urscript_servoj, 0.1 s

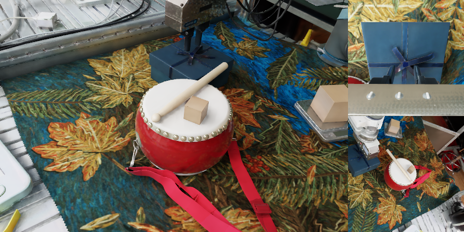R joints -34 -93 109 -106 -90 46, 438 -162 107, 0 0 -100, -99 -17 0, 31. Camera 850 320 445, -45 -59 -67, -82 56 6
servoj([-0.5943, -1.6167, 1.8992, -1.8548, -1.5742, 0.8100])
rq_move(184)

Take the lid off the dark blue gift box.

servoj([-0.5923, -1.6121, 1.9108, -1.8706, -1.5742, 0.8122])
rq_move(186)
